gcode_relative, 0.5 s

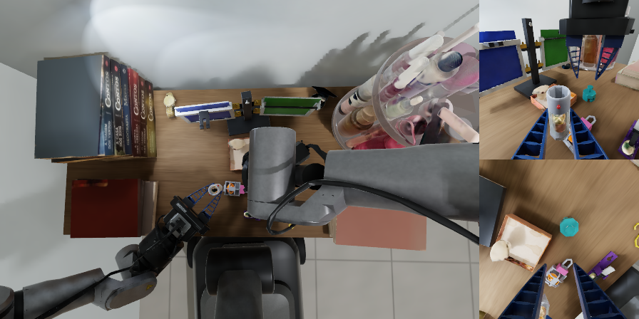R 316 -63 102, 1 1 -100, -85 -53 -1, 37. L 285 58 91, 69 -71 -11, -72 -70 1, 26. Camera 319 -39 700, 7 4 -100, -5 -100 -5

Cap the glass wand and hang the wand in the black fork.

T1 G91 G1 X5.4 Y-34.6 Z-31.7 A-0.1 B0.2 C2.4 S46.6
T2 G91 G1 X0.0 Y0.0 Z0.0 A0.0 B0.0 C0.0 S0.0
